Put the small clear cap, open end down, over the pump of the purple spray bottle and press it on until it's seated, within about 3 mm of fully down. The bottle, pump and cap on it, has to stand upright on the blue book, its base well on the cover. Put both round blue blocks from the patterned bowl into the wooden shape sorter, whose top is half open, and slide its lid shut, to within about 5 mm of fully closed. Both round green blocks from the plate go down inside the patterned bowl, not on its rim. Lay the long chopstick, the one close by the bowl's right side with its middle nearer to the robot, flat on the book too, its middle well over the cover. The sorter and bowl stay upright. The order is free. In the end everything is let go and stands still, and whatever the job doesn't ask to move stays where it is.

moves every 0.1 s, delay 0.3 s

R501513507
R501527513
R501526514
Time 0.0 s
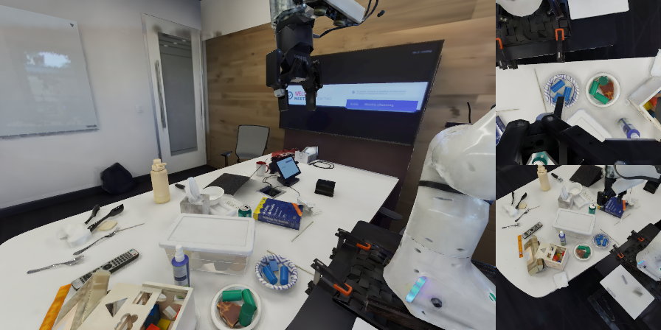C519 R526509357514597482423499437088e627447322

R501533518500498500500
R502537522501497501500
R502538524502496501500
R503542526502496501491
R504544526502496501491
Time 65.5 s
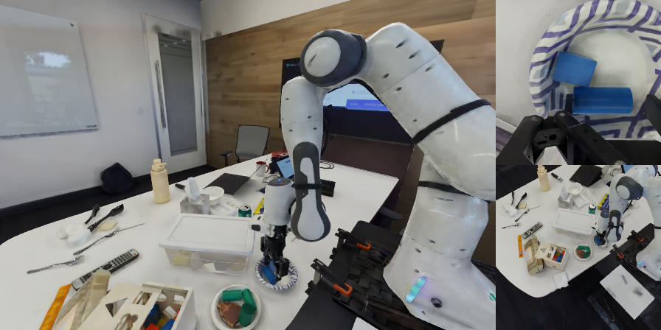C519 R525648387501600499542498409072e548480378

R496509504
R497509503
R499507502
R499504501
hold
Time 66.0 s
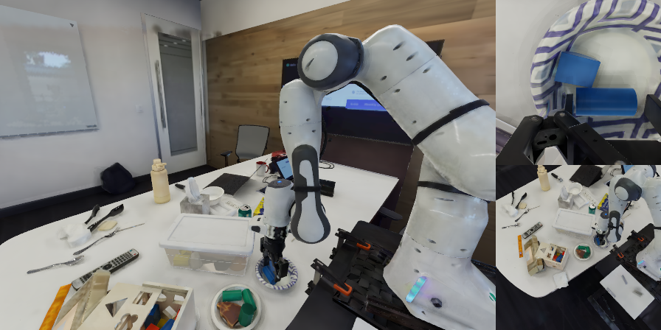C519 R525650388500600500542500409072e546482378

hold
R500498501
R501498500
R501498500
R501498500
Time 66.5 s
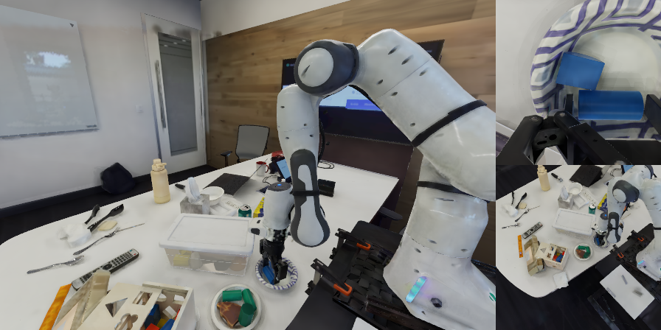C519 R524652388500600500542500409072e545484378

R501498499
R501498499
R501498499
R501498499
R501498499500500500460
R501498499500500500460
R501498499500500500460
R501498499500500500460
R501498500500500500460
R500498500500500500460
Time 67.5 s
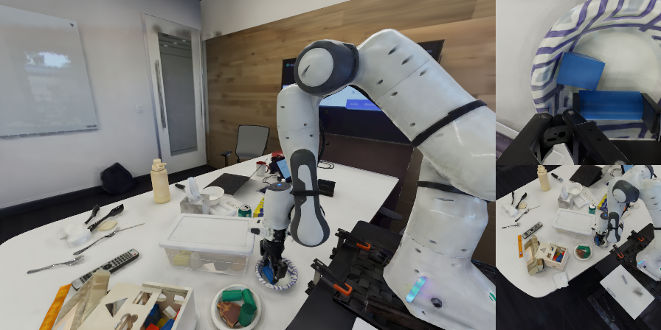C519 R524651388500600500542500409060e545484378

hold
hold
hold
hold
R501492500
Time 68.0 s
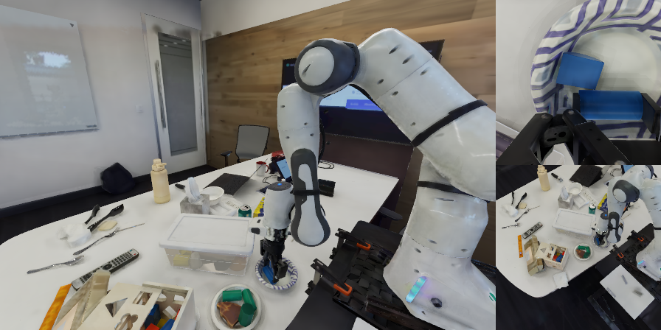C519 R524651388500600500542500409060e546482378

R501483500
R501471500
R501462500
R501455486500502498490
R501451471499504496490
R497456458499506495490
R493463452500508494490
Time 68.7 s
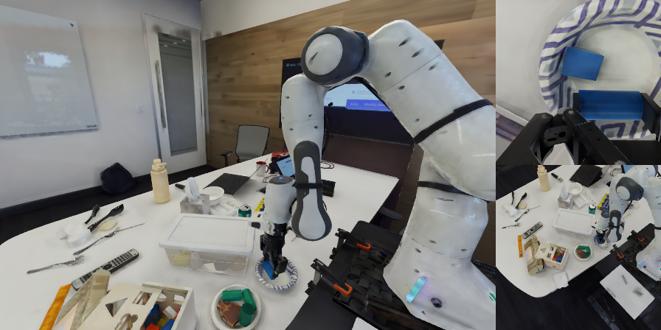C519 R524643389499600501541502409060e549476375

R491471454500508494490
R485477456500508494490
R481481460500508494490
R480484465501508495490
R474485468501509495490
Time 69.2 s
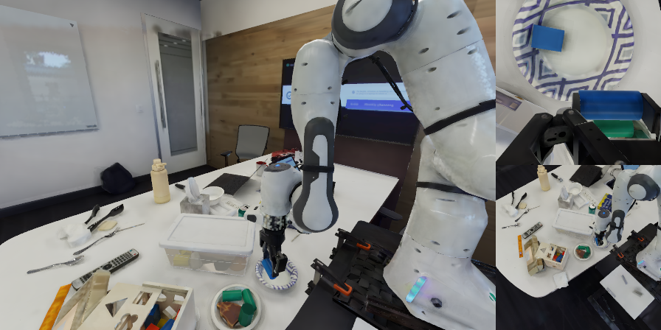C519 R521630373503600501533500406060e555464364

R469485469501509495490
R467487471500508494490
R463487472500508494490
R460488473500509494490
R461489476501509495490
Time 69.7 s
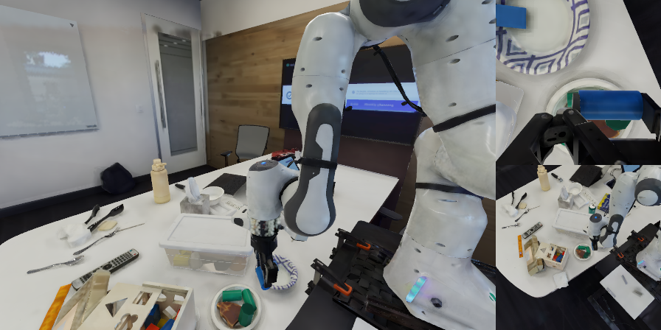C519 R513625360508600501523499403060e557459355

R458489476501509495490
R457490476501509494490
R458491477500508494490
R456492478500508494490
R454495478500509494490
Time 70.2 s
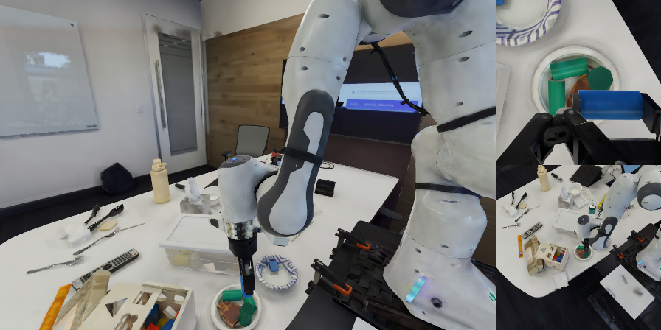C519 R500619351513599501512499401060e557459350

R456497480500509494490
R454498480500509493490
R452498480499509493490
R453499481499509493490
R451499481500509494490
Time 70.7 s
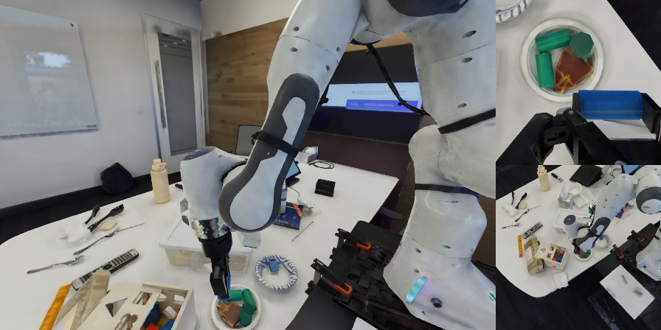C519 R486613344517599500502500400060e554461346

R454500482500508494490
R457502483500508494490
R465504486500507494490
R470509488500505495490
R474512490499503496490
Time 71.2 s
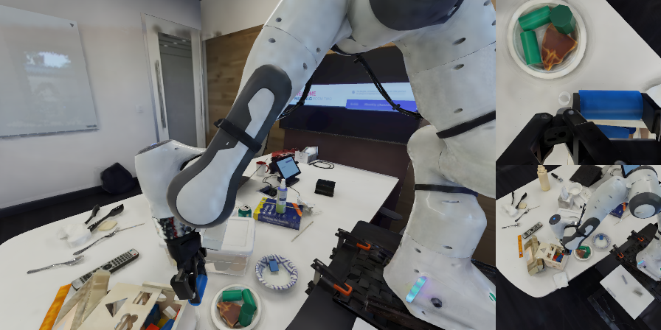C519 R472608337522598498492500400060e548466345

R478514492499502497490
R481514493499502497490
R484513494500502497490
R485512494500501497490
R486511493500501497490
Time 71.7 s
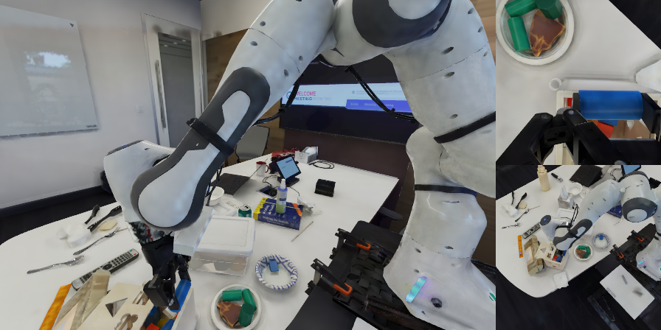C519 R464609334523597497489500401060e544471343

R486511494500501497490
R488511495500501497490
R491510497500501497490
R493509498
R495508499
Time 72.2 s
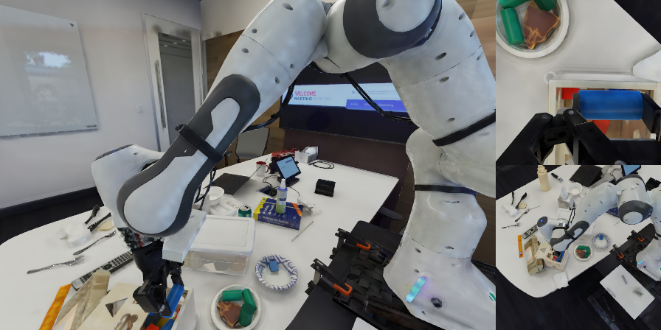C519 R461611332524597497489500401060e541474343

R496507499
R496507499
R496506499
R497505499
R498503499
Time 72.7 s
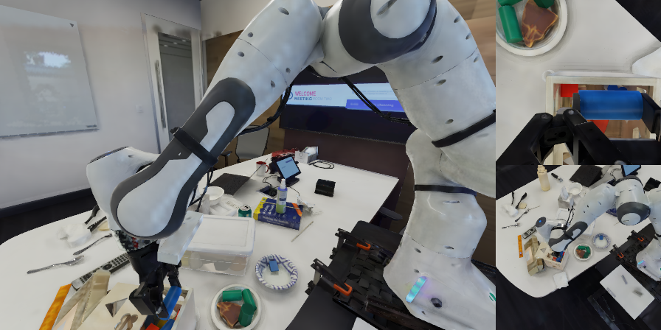C519 R460612332525597497488500401060e540476343

hold
hold
R501498501
R501498501
R502498501
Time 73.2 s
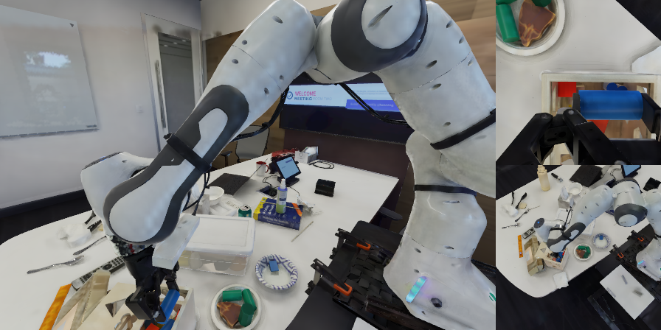C519 R458613331526596497487500401060e538479343

R502498501
R502498501
R502498501
R502498501
R502503502
R502508502
R501519502
R501527502
R499533502
R496532502
R493529502
R492525503
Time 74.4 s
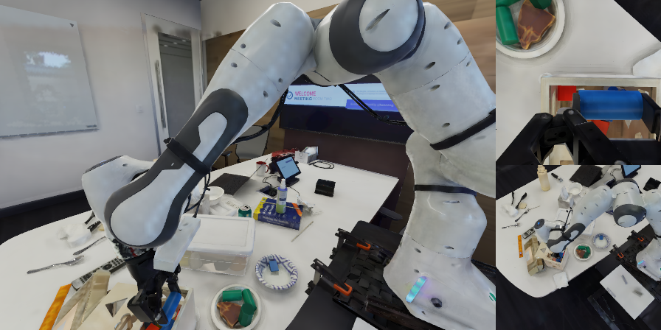C519 R460617331528596497487500401060e537480343

R492522503
R492520503
R491517503
R492517503
R492517503
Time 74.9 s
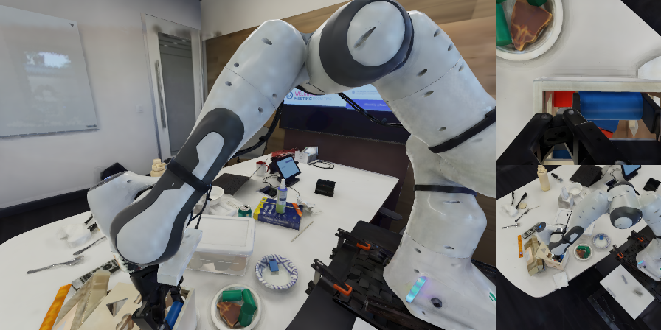C519 R461623331528596496487500401060e535484343

R493517503
R493514504
R493512504
R493510504
R493509504
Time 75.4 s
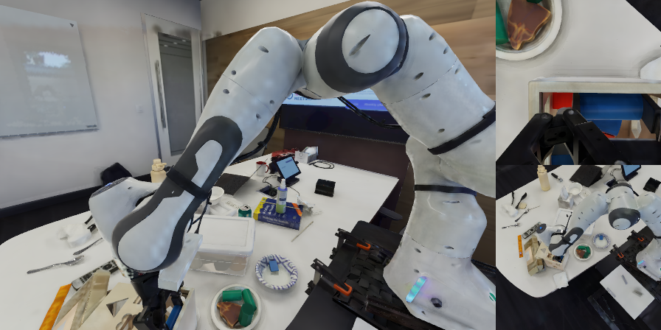C519 R461626331528596496487500401060e534486343

R493509504
R493508503
R495506503
R496503502
R498501501
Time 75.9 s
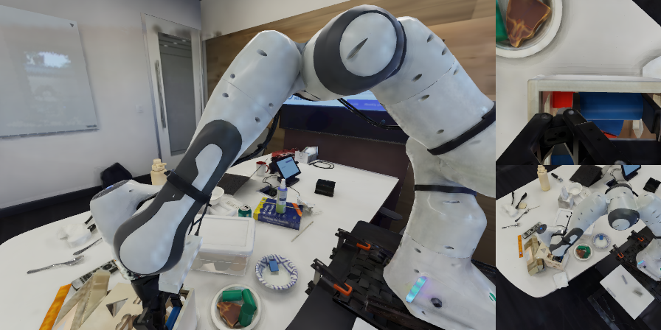C519 R460628331527596497488500401060e533487343

hold
hold
R501498499
R501499499
R501499499
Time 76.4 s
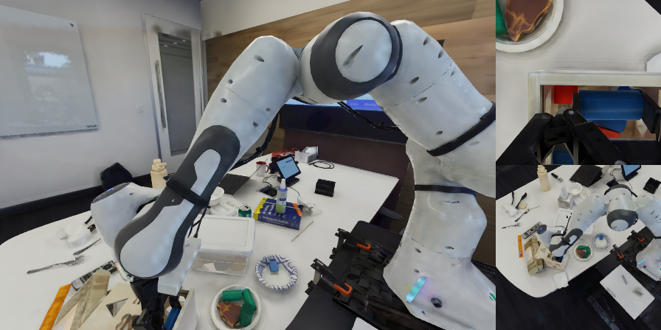C519 R459629331526596497488500401060e533488343

R501499499
R501499499
R501499499
R501499500
R501499500
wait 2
R501499500500500500514
R501499500500500500508
R501499500500500500508
R501499500
R501499500
R501499500
R501499500
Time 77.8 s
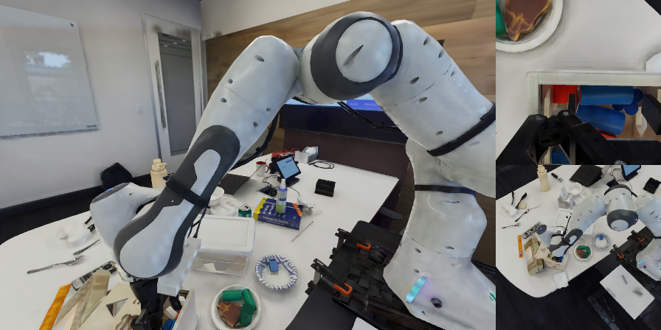C519 R459629331526596497488500401068e533488343

R501499500
R501499500
R501499500
R502491500
R502484500
R502470500
R503459500
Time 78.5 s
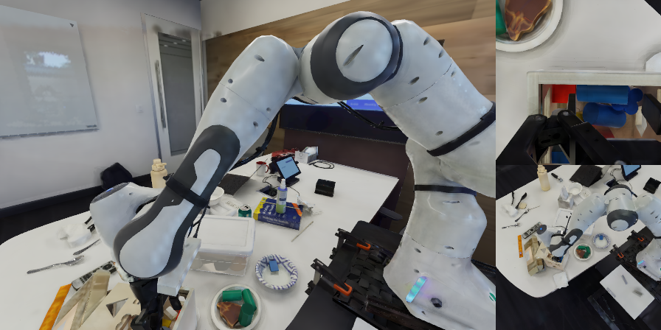C519 R458629332526597497488500401068e533487343

R502461502501508499500
R500468503502515500500
R498480504502521500493
R498490504502524501493
R496496503501526501480
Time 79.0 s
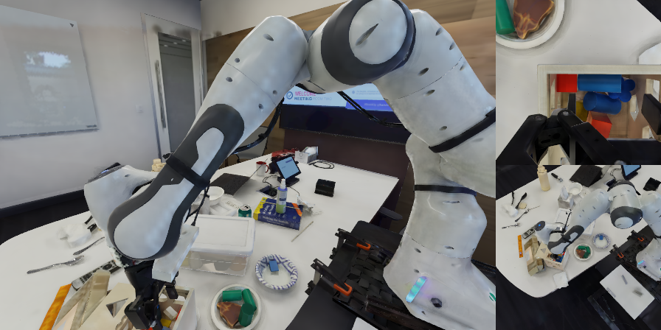C519 R456617332523597498483502402068e536482343

R494499502501526502486
R491500501501527503471
R489500501502527503478
R489500501502527503474
R488500501502527503484
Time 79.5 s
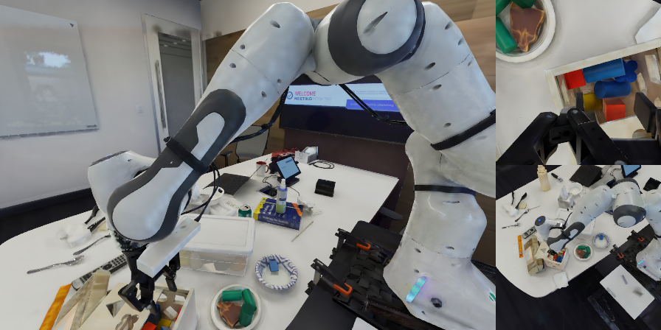C519 R454614335520598496454506412044e538479342

R487499501501527504471
R486499501501527504480
R487499502501527504486
R487498502502527504500
R487498501502527504500
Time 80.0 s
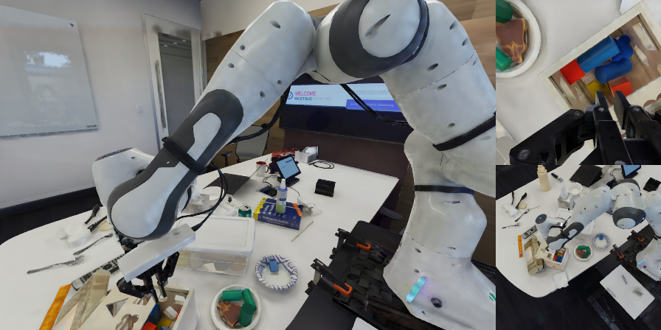C519 R450614337515599495427507432004e538479341

R487497501502527503500
R488497501502527503500
R487497501501527504500
R486497502501527504500
R486498502501527504500
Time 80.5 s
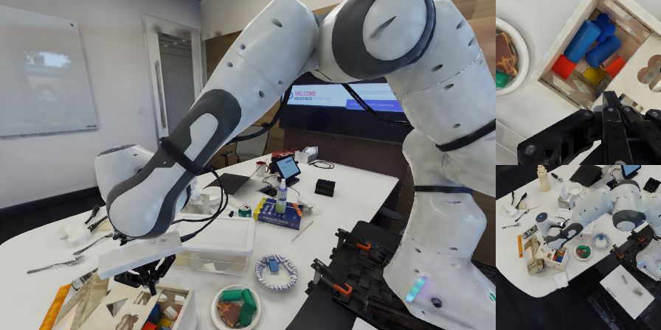C519 R445613340509600497409507460000e538479338

R486499502502527504500
R486500501502526503500
R488501499501520503500
R488505498500515502500
R488508499499512502500
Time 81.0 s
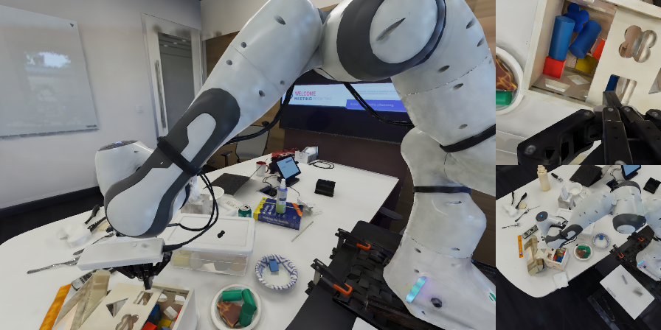C519 R442611342503600500400503492000e538479336

R487511500499510502500
R486514501499510502500
R487515500499508502500
R488514498499505501500
R489512497499503501500
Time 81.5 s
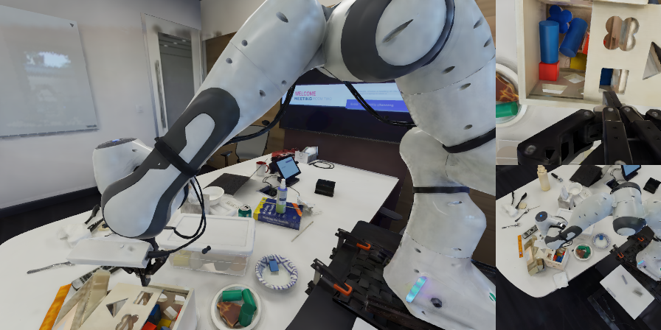C519 R440610343501600501400501508000e538479334

R490510496
R491509496
R492509496
R493508497
R495507498
